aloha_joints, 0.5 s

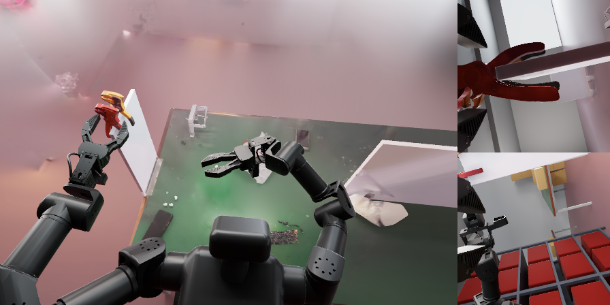R joints -64 -29 48 -96 110 -41 -55, 359 125 401, -41 91 -1, -89 -40 24, 44. L joints -51 148 -46 -139 -69 14 -5, 436 450 537, 100 -4 0, 4 97 23, 80. Camera -127 22 1222, 57 3 -82, 9 -100 3
[-0.897, 2.576, -0.800, -2.424, -1.202, 0.249, -0.082, 0.74, -1.122, -0.498, 0.834, -1.679, 1.916, -0.716, -0.965, 0.41]

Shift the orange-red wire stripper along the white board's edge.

[-1.115, 2.820, -0.880, -2.518, -1.136, 0.164, 0.127, 0.75, -1.122, -0.498, 0.834, -1.679, 1.916, -0.716, -0.965, 0.42]
